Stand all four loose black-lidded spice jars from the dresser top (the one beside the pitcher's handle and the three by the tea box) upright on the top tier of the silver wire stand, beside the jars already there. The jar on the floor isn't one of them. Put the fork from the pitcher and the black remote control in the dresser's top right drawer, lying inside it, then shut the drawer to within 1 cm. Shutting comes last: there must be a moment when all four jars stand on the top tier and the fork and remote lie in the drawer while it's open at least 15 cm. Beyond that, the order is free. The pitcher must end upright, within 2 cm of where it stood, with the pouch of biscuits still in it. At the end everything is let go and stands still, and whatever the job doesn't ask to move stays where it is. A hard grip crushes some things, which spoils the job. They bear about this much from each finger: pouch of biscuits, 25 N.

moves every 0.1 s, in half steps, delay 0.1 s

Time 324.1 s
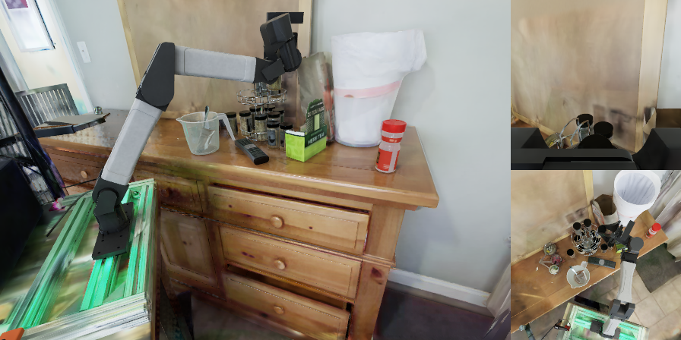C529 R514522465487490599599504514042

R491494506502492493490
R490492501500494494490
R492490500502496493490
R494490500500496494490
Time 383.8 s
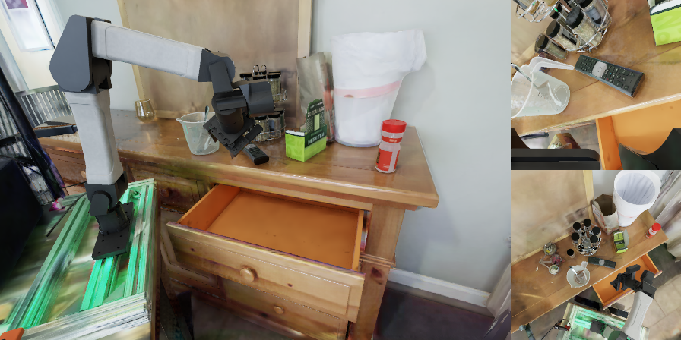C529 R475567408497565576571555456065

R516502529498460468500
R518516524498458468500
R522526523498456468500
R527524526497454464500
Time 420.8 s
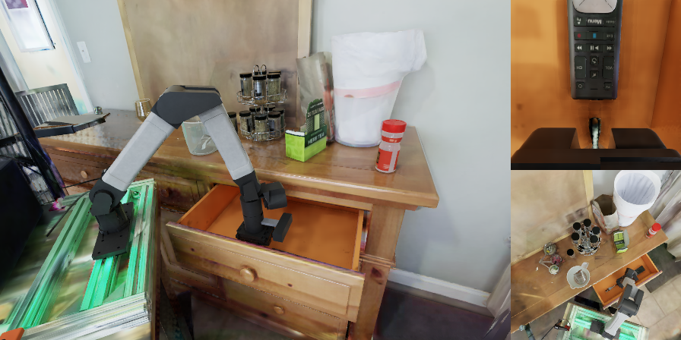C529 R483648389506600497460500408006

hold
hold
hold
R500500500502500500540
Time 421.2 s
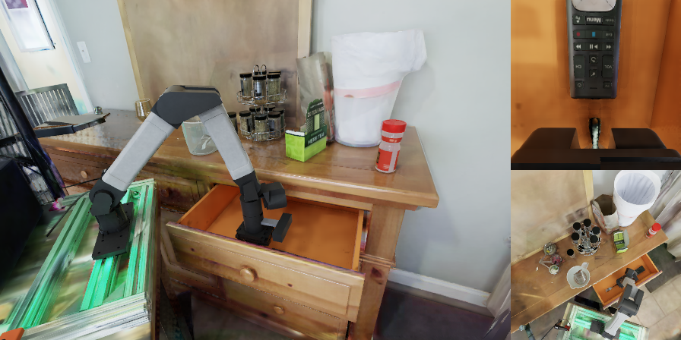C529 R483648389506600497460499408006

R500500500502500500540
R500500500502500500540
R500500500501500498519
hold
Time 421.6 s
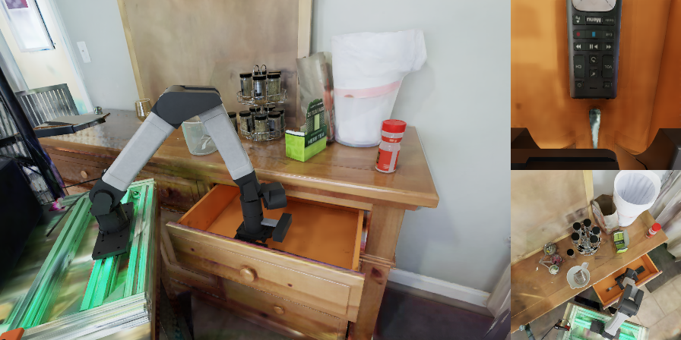C529 R483648389506600497460499408053

hold
R504498501
R509498502
R507498502
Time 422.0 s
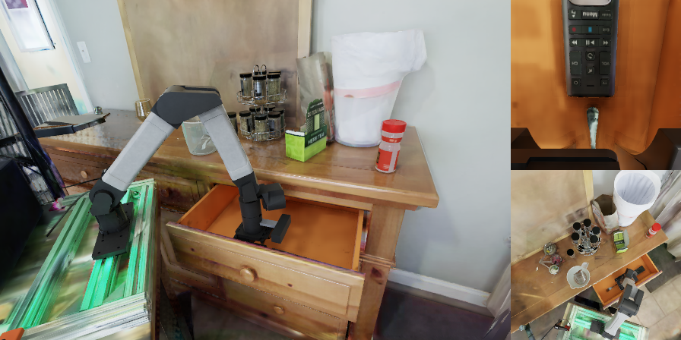C529 R482649389506600497460499408052

R496462499499500502500
R484428496498500507500
R485386498497500503500
R494356500497498495500
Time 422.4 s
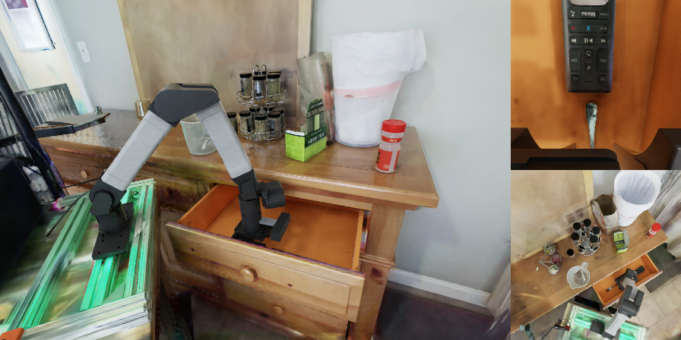C529 R481642389504600496460498408052

R495344503496498484500
R485348506493496481500
R470354503491496480500
R462358505491496480500
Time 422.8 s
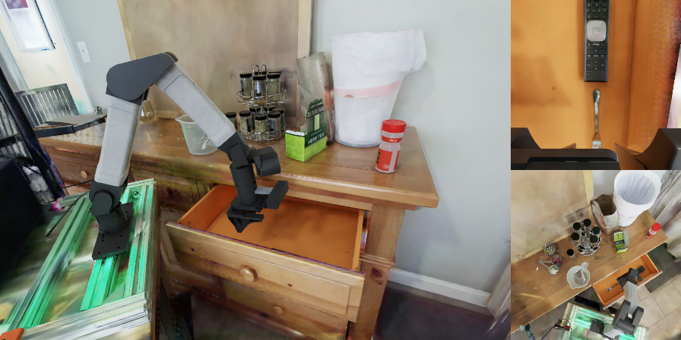C529 R483618389518598497461504408052

R462360503490496478500
R463360499490498478500
R464360497490498476500
R462362497488500478500
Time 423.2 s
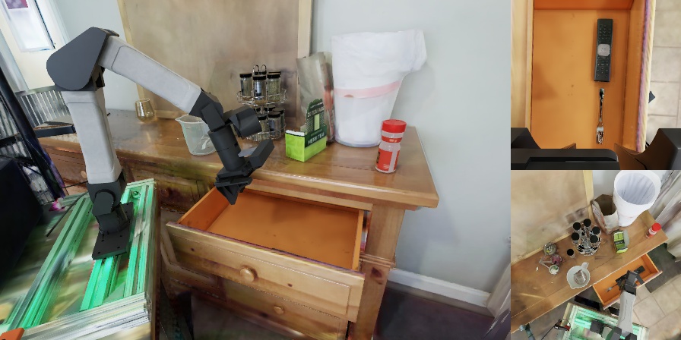C529 R480595391535594496466508406052

R467360500490502476500
R478354503491502471500
R486366524492504467500
R486380543493506465500
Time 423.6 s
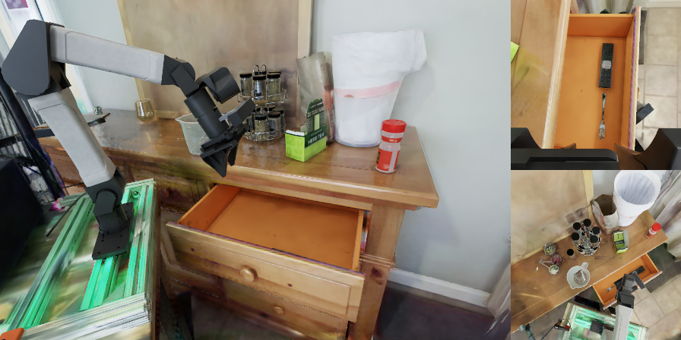C529 R477573394550587494469511406052

R485416562495506470500
R486442567496508474500
R490454566498510476500
R496464540498510482500
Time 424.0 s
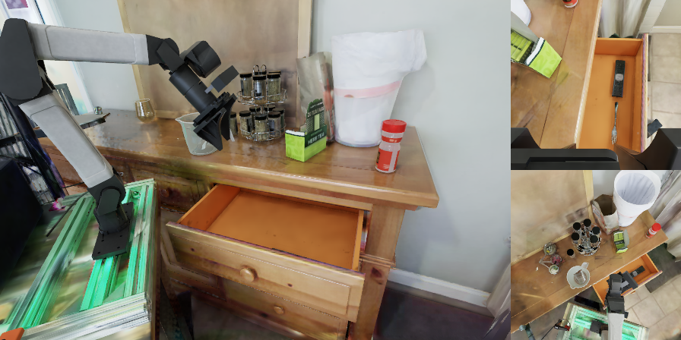C529 R475563407562578495475514404052

R499466544498510482500
R499468552497508480500
R496466567497504478500
R494470557498502482500
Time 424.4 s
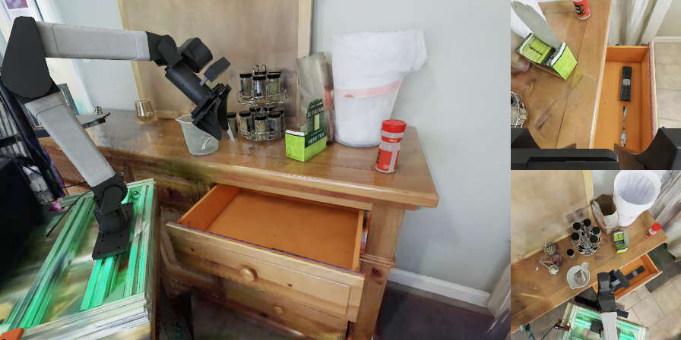C529 R473560417568573495477515404052

R497468554499504482500
R498464558499506480500
R497462571498504478500
R496468557499502482500
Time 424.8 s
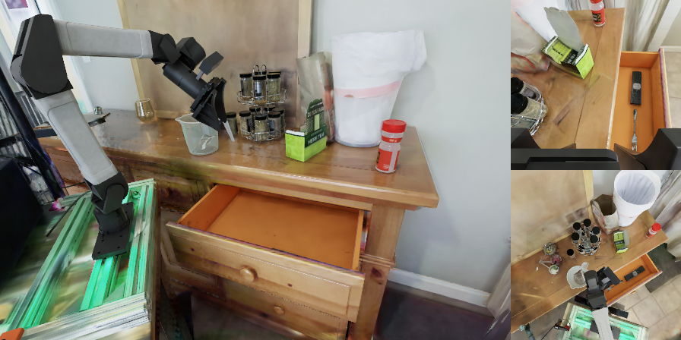C529 R472557426574568496480516403052

R495468555499502482500
R496466557498504482500
R496460573498502478500
R494468559499500482500
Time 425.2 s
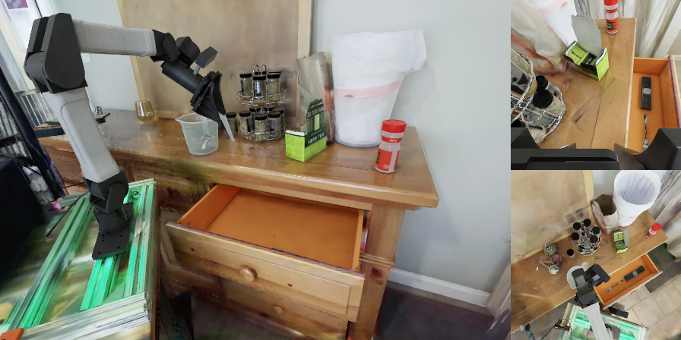C529 R471554437579562497483517403052

R491470554498500482500
R494468557497502480500
R496462573498502478500
R494470557498500482500
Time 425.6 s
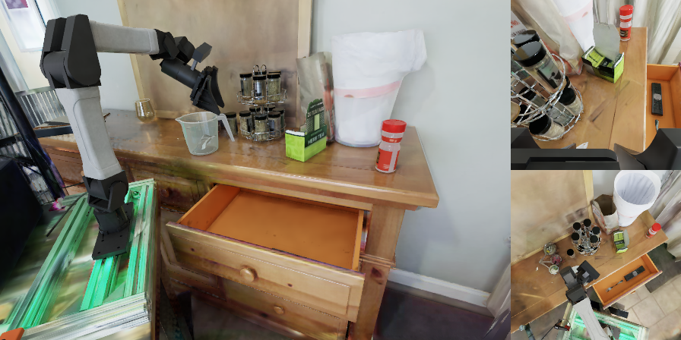C529 R469551451584554499488518402052

R489472556498500482500
R491468556495500481500
R491462572497500478500
R493470555498500482500
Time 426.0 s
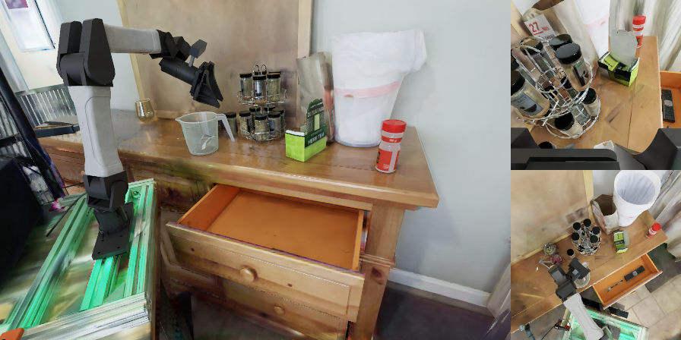C529 R468548460588548501492518402052

R489472554496500483500
R489472556495500481500
R490466575497498478500
R492474551496500483500
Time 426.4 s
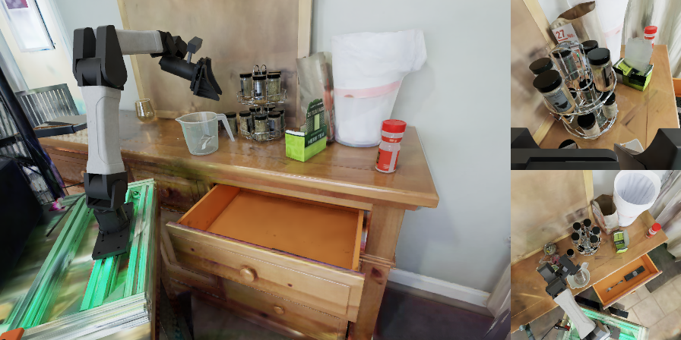C529 R466544474592540503496519402052

R485480555494498483500
R484482558491498482500
R484484566493498479500
R478518553484500479500
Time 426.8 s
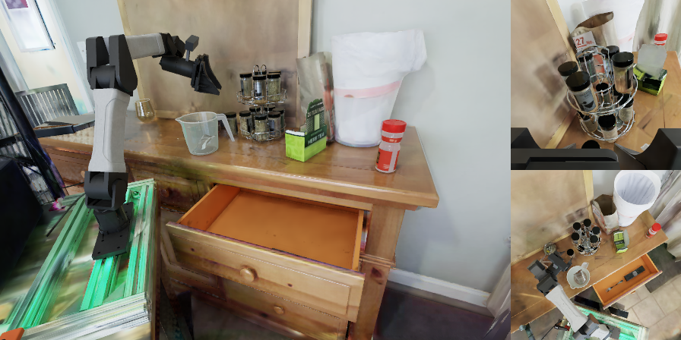C529 R465542483594534505499520402052

R473546534479502481500
R478552520477502483500
R484552508480504486500
R488544501483504488500
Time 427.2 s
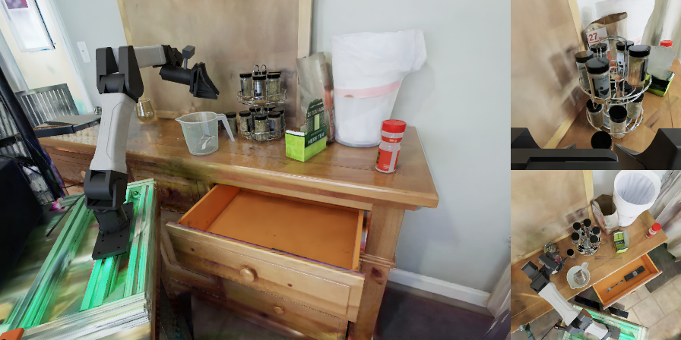C529 R460550490596527504501510401052

R489540497484504487500
R488540495485504489500
R487538499487502491500
R488532501492502492500
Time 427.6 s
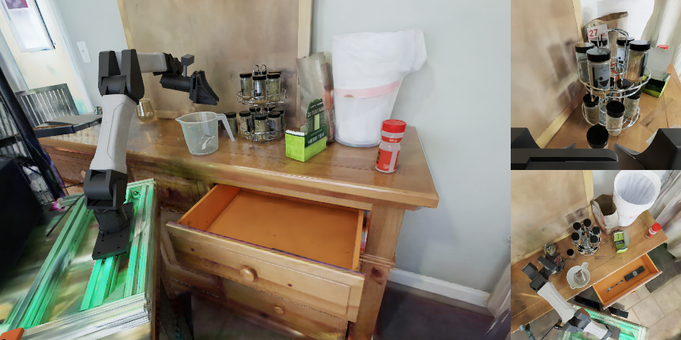C529 R460555490597524501500504400052

R489528499492502494500
R490524501494502493500
R490526501492502494500
R489526499490502494500
